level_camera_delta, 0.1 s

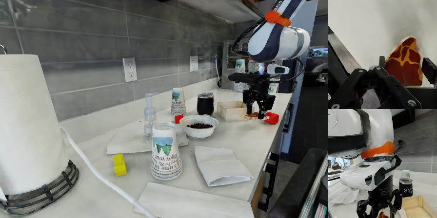R 372 242 632, 0 100 0, -25 0 97, 59. Camera 302, -2 30 96, 100 6 0

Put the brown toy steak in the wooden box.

R469448542499501499460
